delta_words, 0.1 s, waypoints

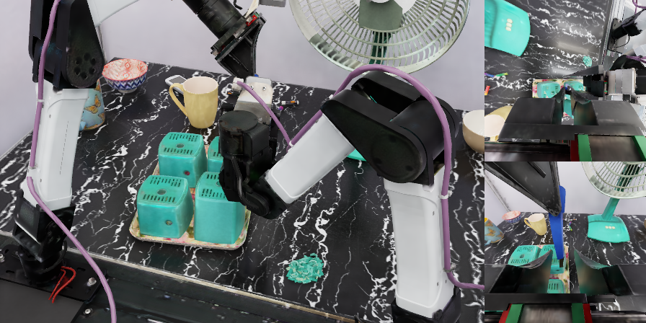R 18 551 812, 13 1 99, 99 6 -13, 48. L 19 461 837, 69 67 -27, -13 -25 -96, 12. Camera 714, 0 61 79, 100 0 0

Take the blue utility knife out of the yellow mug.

R right 0 tipright 1 close 1 L up 2 away 1 tipaway 2 ccw 1 close 12
